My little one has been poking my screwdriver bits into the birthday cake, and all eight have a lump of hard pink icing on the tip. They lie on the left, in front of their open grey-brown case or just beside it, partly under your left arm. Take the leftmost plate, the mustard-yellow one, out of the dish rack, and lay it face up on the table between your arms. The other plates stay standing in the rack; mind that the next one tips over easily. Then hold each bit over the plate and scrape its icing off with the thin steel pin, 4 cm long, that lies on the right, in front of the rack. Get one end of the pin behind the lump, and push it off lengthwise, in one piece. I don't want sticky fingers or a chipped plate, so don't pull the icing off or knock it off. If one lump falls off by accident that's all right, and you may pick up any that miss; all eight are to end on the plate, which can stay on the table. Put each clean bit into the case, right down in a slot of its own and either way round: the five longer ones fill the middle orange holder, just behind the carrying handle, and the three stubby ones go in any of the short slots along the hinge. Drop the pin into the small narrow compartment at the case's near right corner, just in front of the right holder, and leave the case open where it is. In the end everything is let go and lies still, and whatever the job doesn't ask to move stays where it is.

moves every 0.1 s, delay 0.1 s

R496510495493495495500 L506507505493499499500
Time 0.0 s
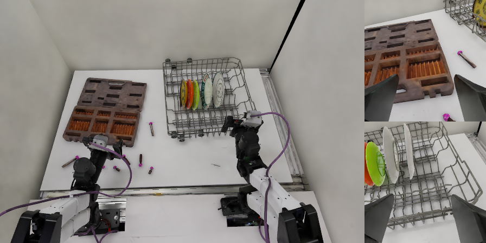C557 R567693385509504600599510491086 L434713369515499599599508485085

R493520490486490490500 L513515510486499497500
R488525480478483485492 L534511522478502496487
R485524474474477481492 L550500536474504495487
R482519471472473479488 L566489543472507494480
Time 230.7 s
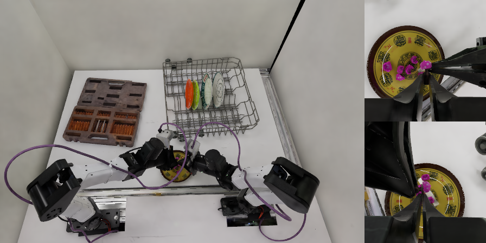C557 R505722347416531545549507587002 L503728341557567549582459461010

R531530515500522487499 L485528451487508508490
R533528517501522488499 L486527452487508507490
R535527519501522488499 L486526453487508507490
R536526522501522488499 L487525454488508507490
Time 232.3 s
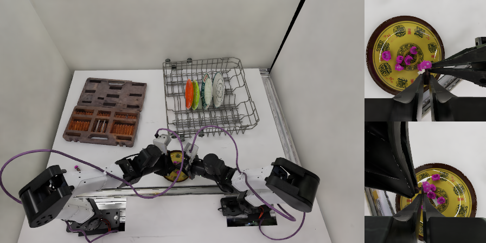C557 R503722342415530542547509588002 L501728336556565552583459462010

R541530529501524485499 L487530453484511509490
R542530528501524485499 L487530453484511509490
R543530527501524485499 L487530452484511509490
R544529527501524485499 L487530453484511509490
R545530527501524485499 L486531453484511509490
R546530526501524485499 L486532453484510509490
R546531526501524485499 L485533454484510510490
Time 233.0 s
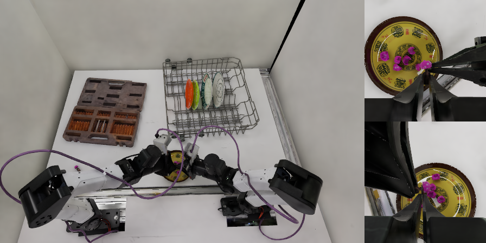C557 R503721342414529543547509588002 L502727336557564552582458461010

R546531526501524485499 L484534454484510510490
R546532527501524485499 L482534455484510511490
R545533527500524484499 L481535456484510511490
R544534528500524484499 L481536456484510512490
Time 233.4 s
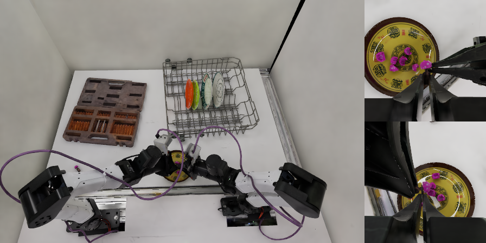C557 R504720341414528543547509588002 L503726336559562552581457460010

R543535527500524484499 L480538456483510512490
R543536527500524484499 L479539456483509513490
R543536527500524484499 L479539456483509513490
R543536527500524484499 L479539456483509513490
R543536527500524484499 L479539456483509513490
R543536527500524484499 L479539456483509513490
R540537526500524484499 L476540454483509513490
R536538524500524484499 L473541452483509513490
R532539521500524484499 L468542450483509513490
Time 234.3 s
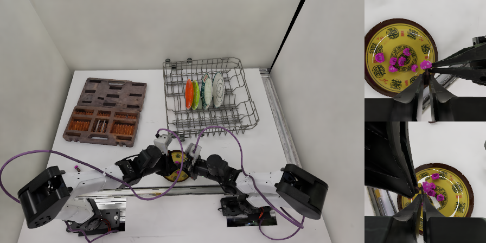C557 R504720341414528543547509588002 L503726335559562552581456460010

R528540520500525484499 L465543448483510513490
R527539521501525484499 L464542449484509512490
R527538523501526484499 L463541451485509512490
R529536527502527484499 L464539453485508512490
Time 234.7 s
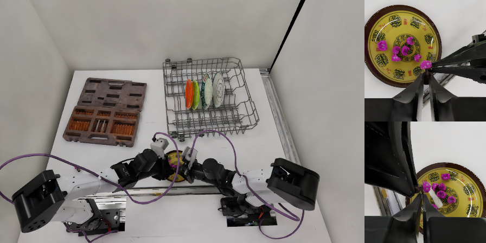C557 R500722337413529540544510589002 L498728331560563549580456460010

R531535530502528483499 L466538455486508512490
R535534534502528483499 L471537458486508512490
R540534538502528483499 L473536459486508512490
R544534542503528483499 L475536459486508513490
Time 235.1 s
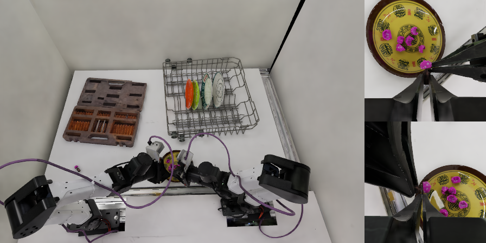C557 R497723335412528539543511589002 L495729329560563549580456460010

R545534543503528482499 L475536458486508513490
R547535545503528482499 L475537456485508513490
R548536544503528481499 L475538456485508513490
R548537543503528480499 L476540456484509513490
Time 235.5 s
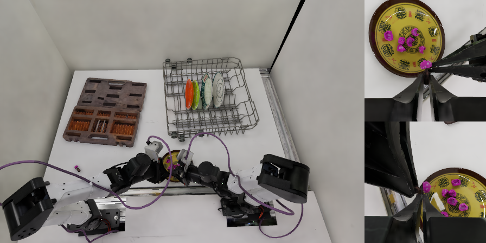C557 R496721335412526539543512589002 L495728329560562551580456460010

R548539542502528480499 L476542455483509514490
R549540542502528479499 L477542455483509514490
R549540542502528479499 L477542455483509514490
R549540542502529479499 L477543455483509514490
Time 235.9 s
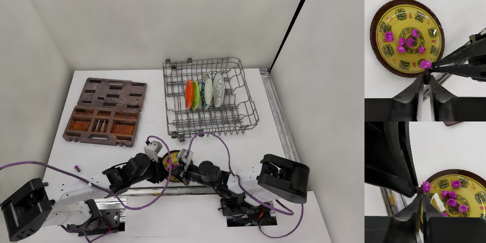C557 R496721335411526539543512590002 L494727329560561552580455460010

R549540542503529479499 L477542455483510514490
R549540542503529479499 L477542455483510514490
R549540542503529479499 L477543455483510514490
R549540542503529479499 L477543455483510514490
R549540542503529479499 L477542455483510514490
R549540542503529479499 L477542455483510514490
R549540542503529479499 L477542455483510514490
R500500500500500500499 L500500500500500500490
hold
R501501501 L500501499
R502502502 L500502499
R502502503 L502502501
R503503505501500500499 L503503503500502500490
R505507508 L505506506
R506510510 L507509509
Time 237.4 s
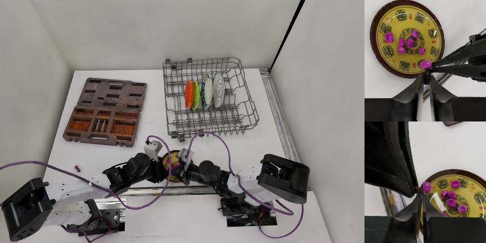C557 R496721336411525539543513589002 L495727330560561552580455461010

R507513508 L507513507
R508513506 L508513505500503500490
R508510503 L507510502500504499490
R508509501 L506508501500504499490
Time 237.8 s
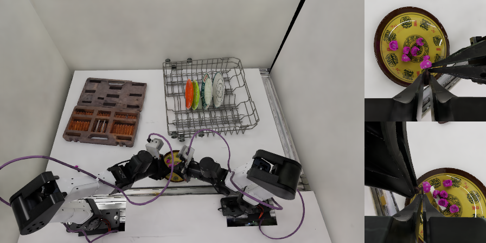C557 R498724340412526540544513589002 L496730334559561554581455462010

R508509500 L505508500499504500490
R509511500 L505509498499504500490
R509511498501499499499 L504510497498504501490
R510511497500500498499 L503509496498504501490
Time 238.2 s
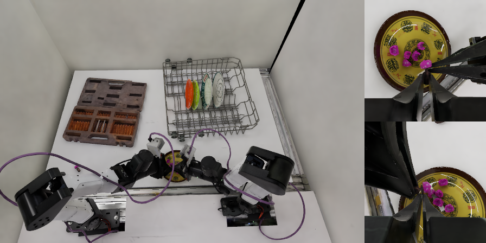C557 R499726342411525539543513589002 L497732336559560554581455462010

R509509496 L502507495498504501490
R508508496 L500506495498503501490
R507508496 L500506495498503502490
R507509496 L500506495498503502490
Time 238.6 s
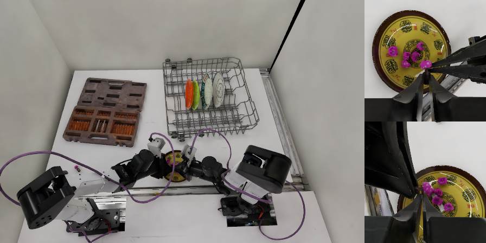C557 R499726342412524540544513589002 L498732336560560553580454461010

R507509496 L500506495498503502490
R507508496 L500506495498503502490
R507509496 L500506495498503502490
R508509496 L500506495498503502490
R507509496 L500506495498503502490
R508509496 L500506495498503502490
R509509495 L500506495498503502490
R511510494 L500506495498503502490
R513510492 L500506495498503502490
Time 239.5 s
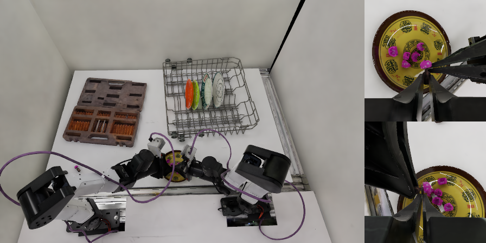C557 R499726342411524540544513589002 L498732336560560553580454461010

R515511491 L499506495498503502490
R515512491499500497499 L498507496499502502490
R515512491499500496499 L497507497
R514512492499501496499 L496507499499500503490
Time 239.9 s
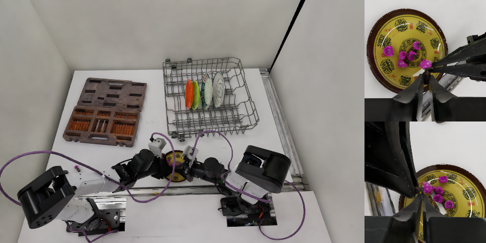C557 R500725341411522539543513589002 L499732335562560551578453460010

R513513493499501496499 L495507499499499503490
R512514493499501495499 L495506500500499503490
R512515494499501495499 L494507500500498503490
R512514495499501495499 L494507500500498503490
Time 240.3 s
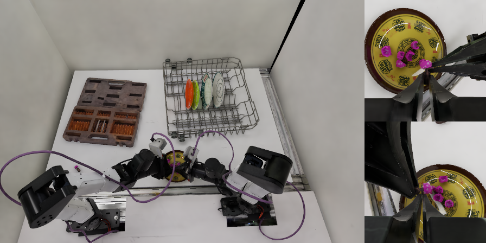C557 R501725340411522539543513589002 L499732334563559550578453458010

R512514495499501495499 L494506501500498503490
R511514496499501495499 L493506502500498503490
R509514497498502495499 L493505502500497503490
R508515498498502495499 L494504503500497503490
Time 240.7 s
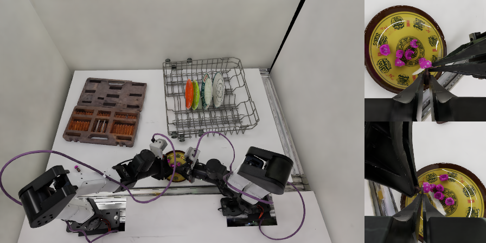C557 R502725339411521539542512590002 L499732334563560549578453458010

R507513499498501495499 L494503503500497502490
R504511496498499496499 L497499505502497500490
R503511494497498497499 L499497506502497499490
R502509494497498498499 L500495506503498498490
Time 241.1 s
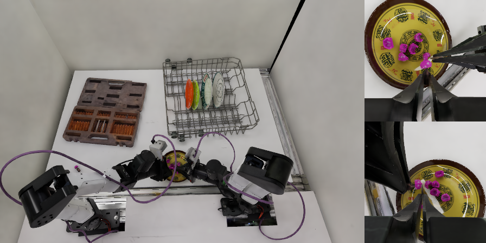C557 R503726340412523542546511588002 L497735332561564548579455459010

R501507495498498499499 L502494506503498498490
R501505496 L502494505502499498490
R500503497 L503494504502499498490
R500501497 L503494503
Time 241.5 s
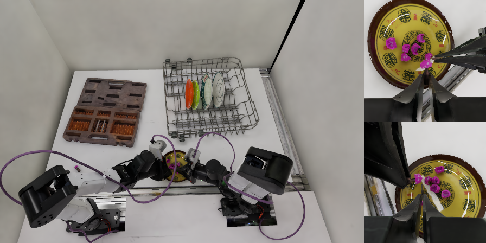C557 R504728340413526542546511588002 L497735333560563549580455460011

R499500498 L503495502
R499499498 L503495502
R499498499 L502496501
R499495500 L502497501
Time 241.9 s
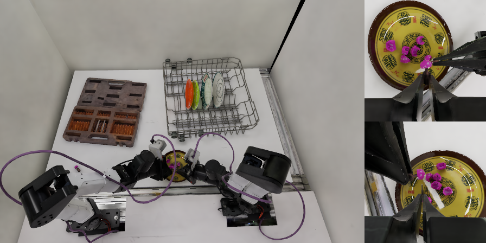C557 R504730339413528540545512589002 L497734333560562550580455460011

R499494500501500503499 L501497501
R499494501501500503499 L501497501
R499495501 L502497500
R500496500 L502498500
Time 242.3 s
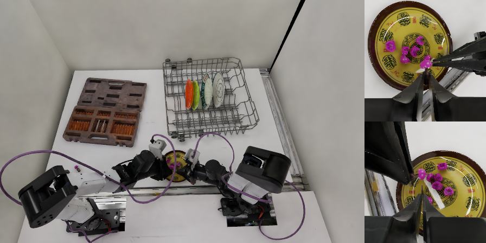C557 R504729339413528540544512589002 L497734334560562550580455460010

R500496501
R500497501
hold
hold
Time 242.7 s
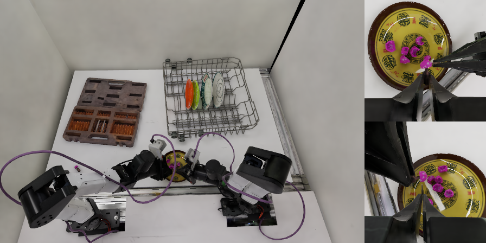C557 R503728339412526540544512589002 L497734334560562550580455460011

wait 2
R503506499501501492499
R507511498501502484499
R503507497503502481499
R498505498505501480499
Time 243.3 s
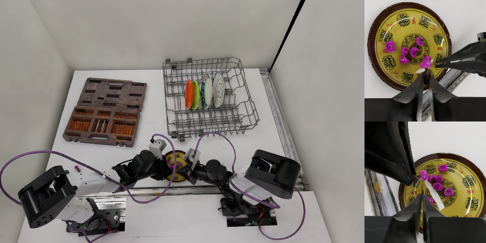C557 R503725338413527540544510589002 L498733334561562550580455459011

R497511501503501481499
R500518503502502483499
R502518505502502486499
R498511505502501491499
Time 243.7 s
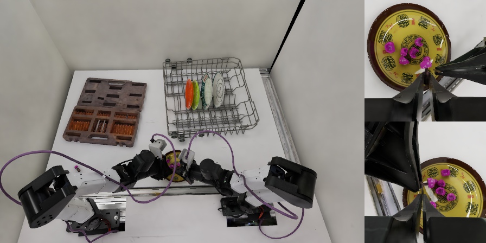C557 R501725338415535540544504590002 L498733334561562550579455459011

R494505506502501495499
R492501506502501497499
R492501506502501498499
R491500506503501499499
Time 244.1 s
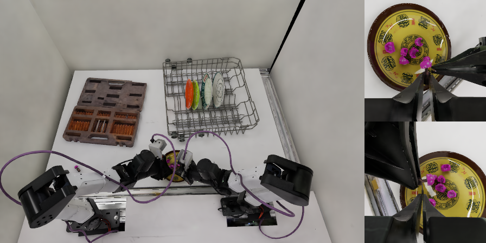C557 R501728338417539540544503590002 L498733334561562550579455459011

R492499506503501499499
R492497506503501499499
R492495506503500500499
R493495505503500500499
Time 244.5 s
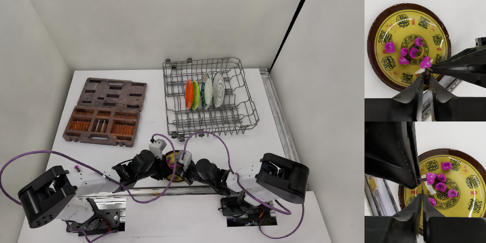C557 R501729338418540540545503590002 L498733334561562550579455460011

R494496505503501499499
R494497505503501499499
R495497505503501499499
R495497505503501499499
R495497504
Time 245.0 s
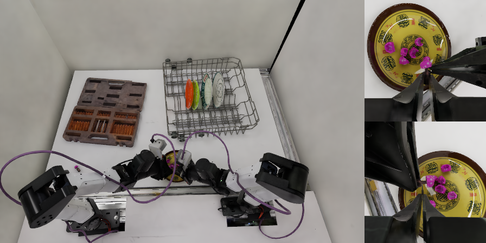C557 R500729339418540541545502589002 L498733334561562550579455460011

R497499502
hold
hold
hold
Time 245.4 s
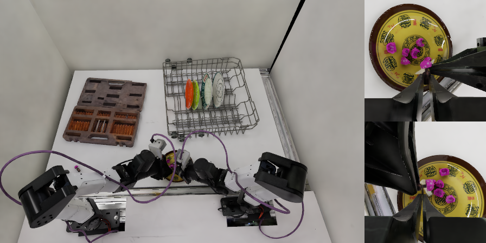C557 R499729339418540542545500589002 L497734334560562551580455460010

hold
R500499502
R501498503
R501498504500501500499
R502498505
R503498507500502501499
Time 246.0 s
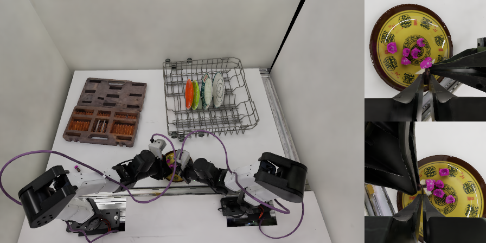C557 R499729339418540542545499589002 L497734334560562551580456460010

R504498509500503501499
R507498513500505501499
R508498515500506501499
R510498519500508501499
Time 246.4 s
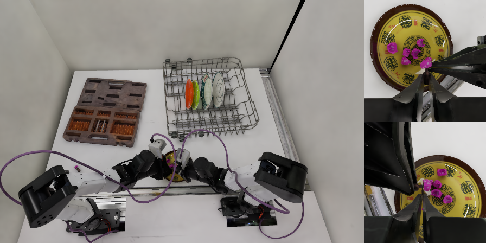C557 R499729340419540542546500589002 L497734335559562551580456460010

R513498522500509500499
R513500520500509499499 L500501496
R515501522501510499499 L500502495
R516502523501512498499 L500503493498503500490
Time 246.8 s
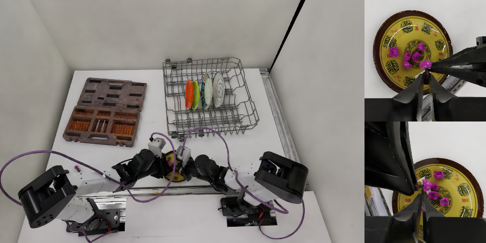C557 R500727342418539542546502589002 L498733336559560553581456461010

R518502525501513498499 L500504493498503500490
R518502524501513498499 L500504492498503501490
R520503525501514497499 L500505491497503501490
R521504526501514497499 L500506490497504501490
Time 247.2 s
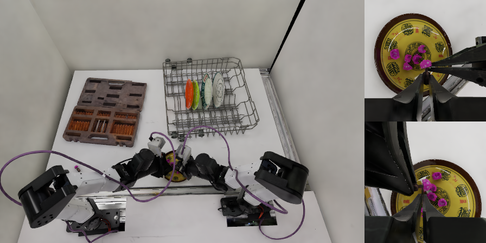C557 R500727343418538542546502589002 L498732337559559554581455461010

R522505528501515497499 L500506489497504501490
R522506527501515496499 L499507488496504502490
R522506526502515496499 L499508487496504502490
R519506521501513496499 L499508488496504502490
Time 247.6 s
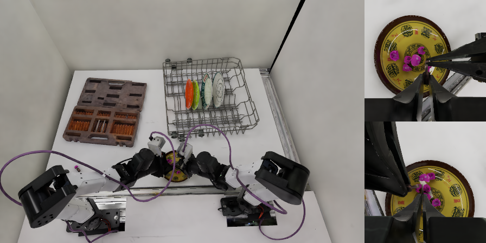C557 R503727349422538550554501584002 L499732336561560552579454460010

R510505507500506498499 L496506495
R507505502499503498499 L495506498
R505504501 L495505500
R505504500 L495503501
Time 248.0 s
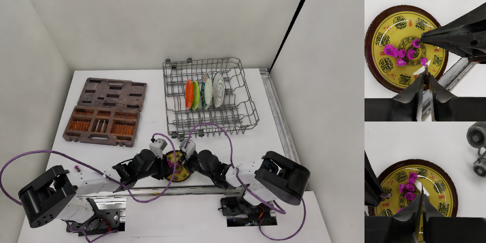C557 R505727351425539554558499582002 L499733334562561549579454459010

R503503499 L496503501
R502502498 L496502502
R502501499 L497502502
L497502501
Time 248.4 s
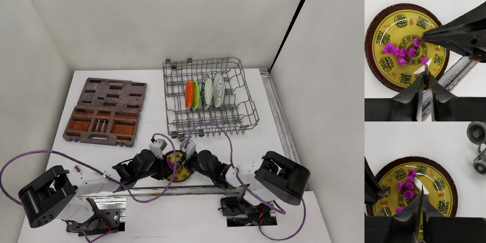C557 R505728351426540554558499581002 L498733334561562549579454459011

L498501500
hold
R501501499
R501502498
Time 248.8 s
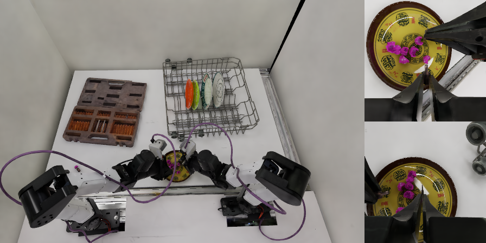C557 R505727351426540554558499581002 L498734334561562549579455460011

R501502498
R501502498
hold
hold
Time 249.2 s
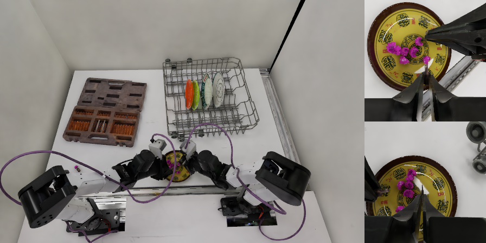C557 R505728351426540554558499581002 L498733334561562550579455460011

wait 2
R503502495499499499499 L490500499499499505490
R506505491498498498499 L480499498498497510490
R511505486498497497499 L472486497498497512490
R514504482498497497499 L468473498498498513490
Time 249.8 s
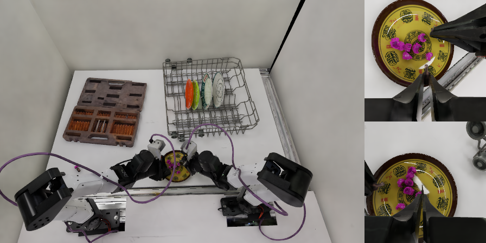C557 R507728349426541554558499581002 L493733332557566550582458462010

R515502480498497497499 L463471520500497514490
R514501479498496497499 L459475540501496515490
R512501482498497497499 L450491558500494518490
R511504483498497497499 L446502564498494520490
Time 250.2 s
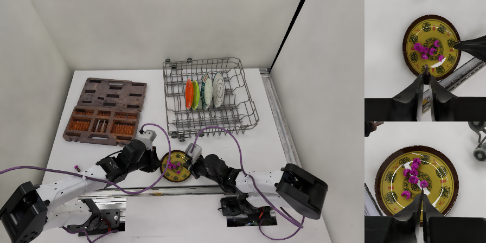C557 R511725345424539552556500583002 L481722344544569557590467470010

R507503488499497498499 L444505567498494521490
R503502493500498499499 L444502570499493521490
R501502496 L445499571499494520490
R500503497 L444498573499493520490
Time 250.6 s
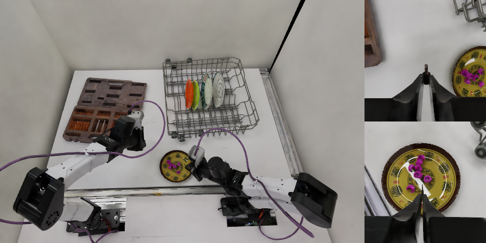C557 R512724342423538551555500583002 L463724366523577560597484484011

R500503497 L444498574500493519490
R500503498 L444499572500493519490
R500503498 L450503570501495515490
R500503498 L456505569503496512490
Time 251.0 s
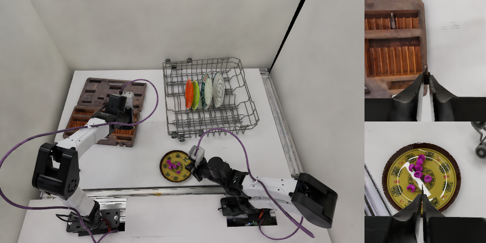C557 R512724342423538551555500584002 L448723387506579561600497494011

R500503498 L465513555502499507490
R500503499 L473518544502502504490
R500503499 L480517532502503502490
R501502500 L485514529503503501490
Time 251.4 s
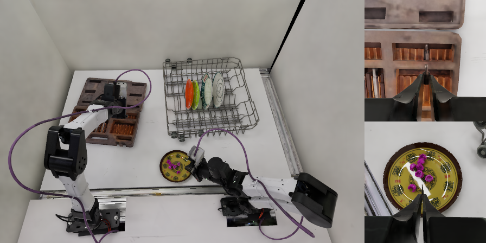C557 R512725342423539550554500584002 L437729402497580561600505499011

L492507522503503500490
L496503518502502500490
L499499514502502499490
L501497513502502499490
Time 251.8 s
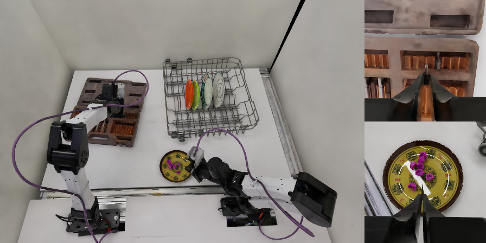C557 R512725341423540550554500584002 L433733405495580560600506500011

L500497511502502499490
L500498510502502499490
L500499510
L500499510
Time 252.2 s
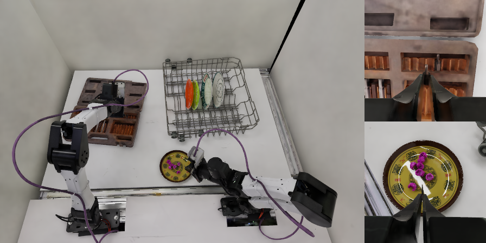C557 R512725341423539550554500584002 L433733405495580560600506500011

L500499509
L501498507
L501498504
L502498502
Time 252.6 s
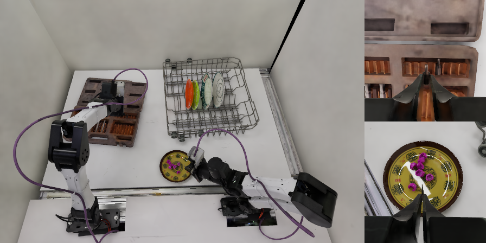C557 R512725341423539550554500584002 L433733407496579561600505499011

hold
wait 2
L497505501
L494509502501500500490
L493511502
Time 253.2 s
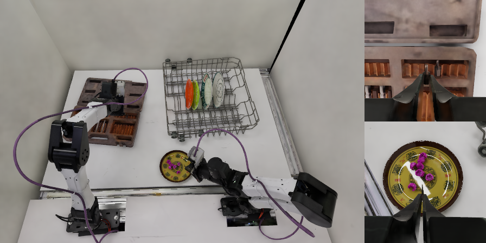C557 R512725341423539550554500584002 L433733408497579562600505498011

L494513500
L497516496
L500517493
L500519491497499500490
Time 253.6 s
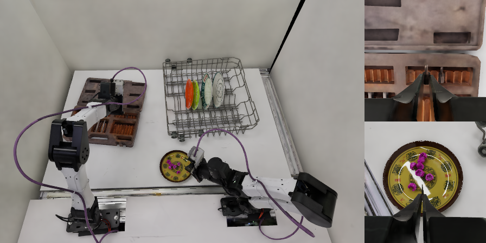C557 R512725341423539550554500584002 L432734411497576564600505498011

L500519489496499500490
L500518489496499501490
L500517488496499500490
L499516487496499500490
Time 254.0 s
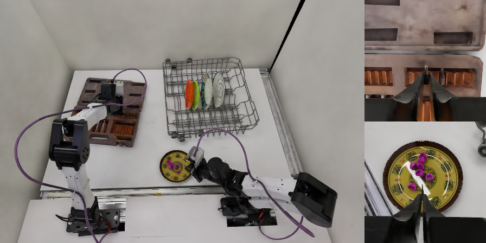C557 R512725341423539550554500584002 L432735411497576564600505498011

L499516487496499501490
L500514487496499501490
L500513489496499500490
L500512489497499500490
